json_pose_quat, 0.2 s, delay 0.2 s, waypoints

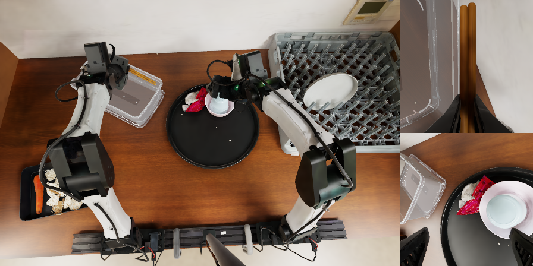R 456 -55 179, 45 48 -75, 7 -86 -51, 87. L 566 269 179, 72 -11 -69, 62 -35 70, 14. Camera 26 34 897, 36 -2 -93, -5 -100 0
{"right": {"position": [0.456, -0.055, 0.179], "rotation": [0.265, -0.936, 0.028, -0.230], "gripper": 0.087}, "left": {"position": [0.566, 0.269, 0.179], "rotation": [0.265, 0.767, 0.505, 0.294], "gripper": 0.014}}

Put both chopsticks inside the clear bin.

{"right": {"position": [0.464, -0.079, 0.150], "rotation": [0.039, -0.971, -0.157, -0.176]}, "left": {"position": [0.589, 0.323, 0.114], "rotation": [0.082, 0.811, 0.514, 0.266], "gripper": 0.000}}
